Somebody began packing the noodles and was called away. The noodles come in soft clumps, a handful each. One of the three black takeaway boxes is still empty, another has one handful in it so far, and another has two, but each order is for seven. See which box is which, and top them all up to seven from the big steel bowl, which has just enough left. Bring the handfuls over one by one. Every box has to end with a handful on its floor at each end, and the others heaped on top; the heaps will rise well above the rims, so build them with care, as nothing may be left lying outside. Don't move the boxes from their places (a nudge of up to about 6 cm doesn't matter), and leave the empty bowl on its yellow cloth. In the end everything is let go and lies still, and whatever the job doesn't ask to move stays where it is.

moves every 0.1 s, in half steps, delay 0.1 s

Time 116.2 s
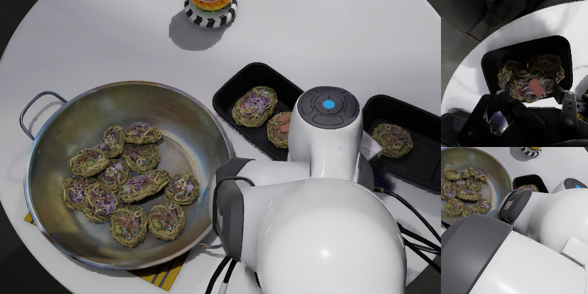C562 R538755346507600494401507509073e518613262

R498510502
hold
hold
hold
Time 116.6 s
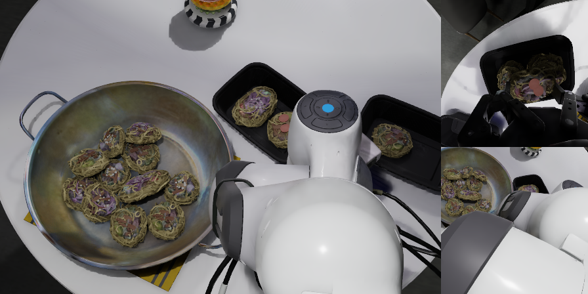C562 R538756346507600494401507509073e518613263

R498502502502498500514
R498502500500498500513
R500502498500500500514
R500500500500500500507
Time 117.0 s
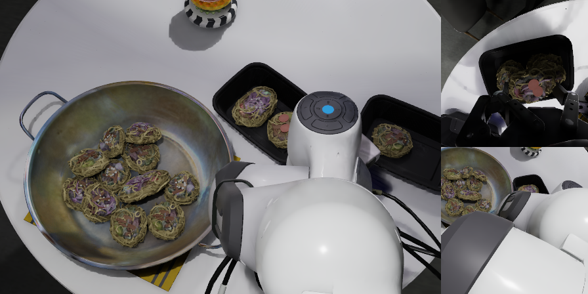C562 R538757346506600495401507509083e518613263

R502480500
R500462500
R498436500
R496424500
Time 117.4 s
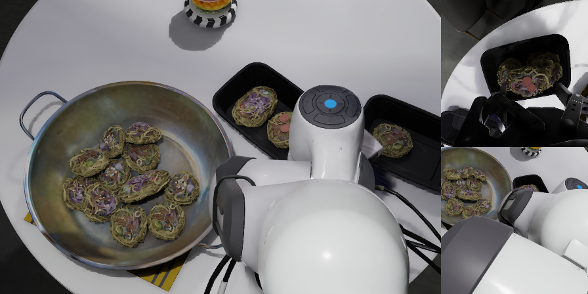C562 R538752347506600495401506509087e519612260

R470424517500504500500
R447430533500510500500
R434464542500510500500
R438492538502508500500
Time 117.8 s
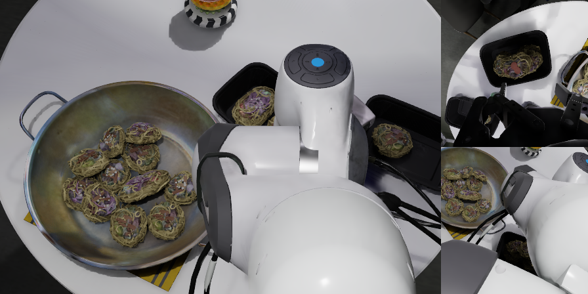C562 R530737352505600496401506513087e518608254

R446508537502510500500
R470504523502506500500
R465496527500506500500
R459498530502510502500
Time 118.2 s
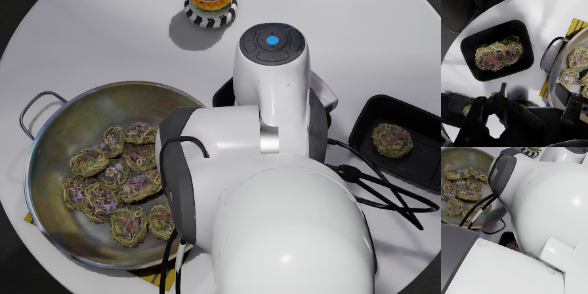C562 R520737358505600497402505518087e514611258

R438502540502510502500
R438504540502510500500
R446502539502512500500
R455498532502510500500
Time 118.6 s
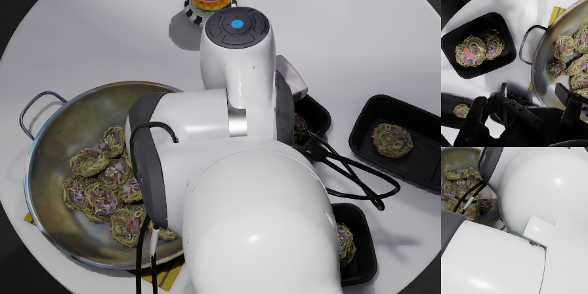C562 R510737365503600499403504525087e512613262

R453502532502510502500
R450502535502510502500
R461502528502506500500
R461502526500508500500
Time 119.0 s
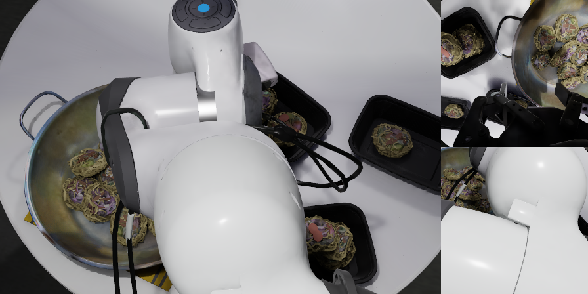C562 R498737373502600501405501532087e508617267

R459500528502510500500
R448498537502510500500
R447502533500508500500
R457502530500506502500
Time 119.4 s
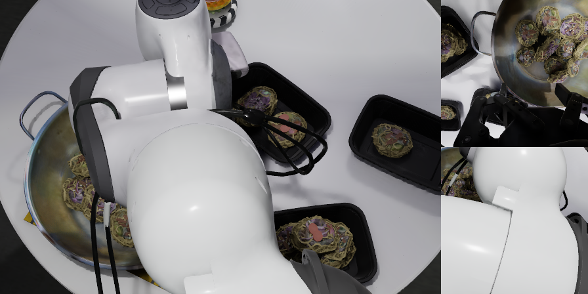C562 R489737378502600503408500538087e505620270

R461500528502506502500
R463500527502506500500
R464500525500506500500
R468500523
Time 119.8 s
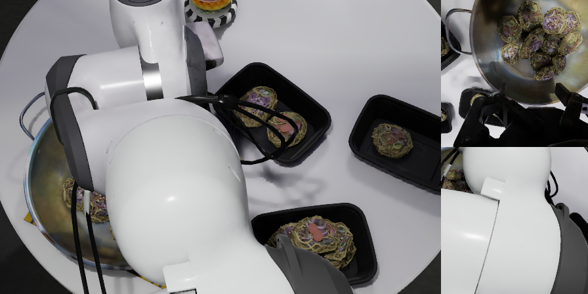C562 R480738385500600504410499543087e501625274

R474500522500504500500
R483500512
R485500509
R489500509
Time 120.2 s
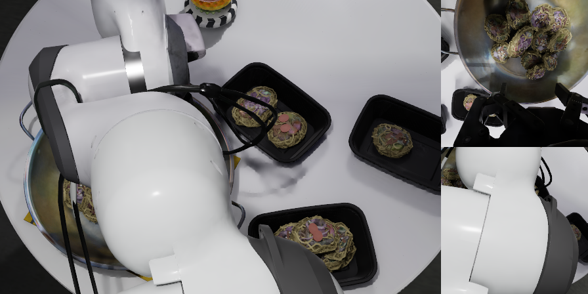C562 R474738388500600504411498545087e499628277

R487500511500502500500
R489500507
R491500505
R489498507
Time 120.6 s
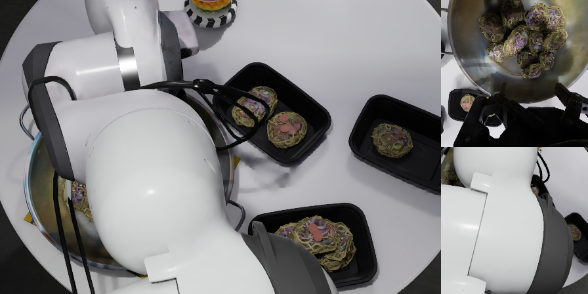C562 R472738390500600504411498545087e498630278

R487500509
R487500507500502500500
R496500504
hold
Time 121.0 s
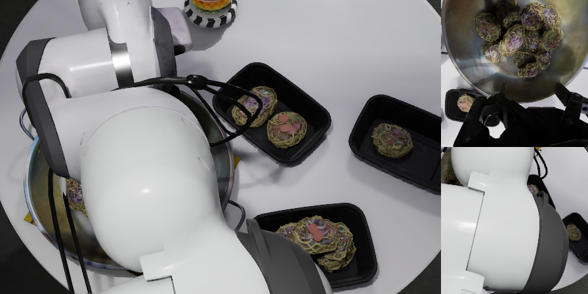C562 R470738391500600504411498546087e497631279

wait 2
R513518485498514496500
R525536468497528494500
R528544462499534492500
R523534470501534492500
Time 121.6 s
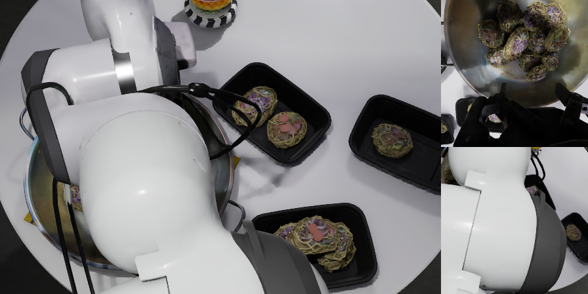C562 R473743388503600502419501558087e496631278

R523526474501534492500
R523526474501534492500
R520528476503532490500
R519528474503532490500
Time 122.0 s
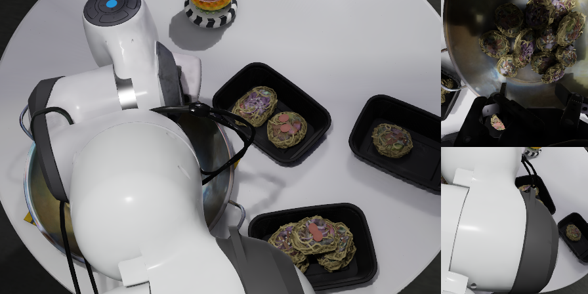C562 R478749382508600501436505577087e494630277

R520530476503534490500
R522534476503534490500
R522538482503532492500
R518540484503528492500
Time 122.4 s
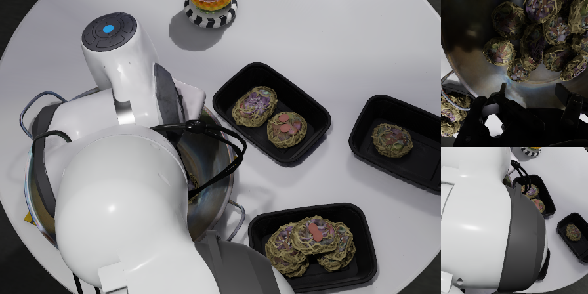C562 R481755378514599499455507589087e491631276

R515540489503520494500
R513540493502514496500
R509538495502506498500
R508532499
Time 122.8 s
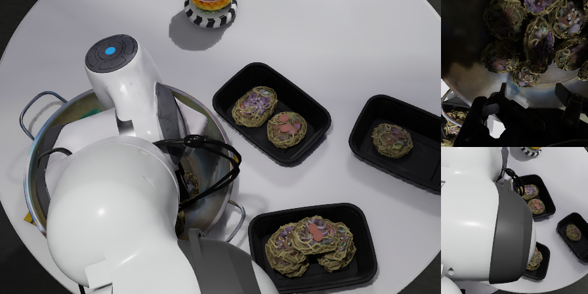C562 R485764375518598498471507595087e488634278

R504520500
R502516500
R502516500
R502520500
